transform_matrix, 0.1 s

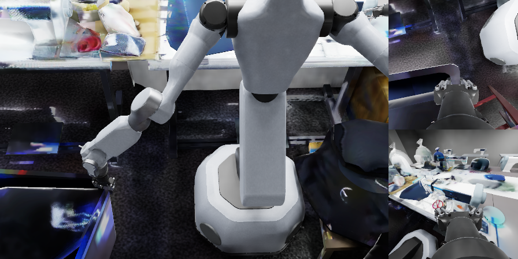R 292 -434 245, 72 33 -61, 40 -91 -2, 90. L -229 649 -269, 2 -2 -100, -25 -97 2, 32. Camera -1196 311 1385, 62 -2 -79, -3 -100 0
right matrix: 0.561 0.404 0.722 0.292 0.228 -0.914 0.334 -0.434 0.796 -0.023 -0.605 0.245; gripper: 0.090
left matrix: 0.968 -0.248 0.019 -0.229 -0.248 -0.969 -0.023 0.649 0.024 0.017 -1.000 -0.269; gripper: 0.032

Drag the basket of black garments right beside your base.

left matrix: 0.967 -0.249 0.053 -0.201 -0.245 -0.967 -0.066 0.626 0.068 0.051 -0.996 -0.270; gripper: 0.028
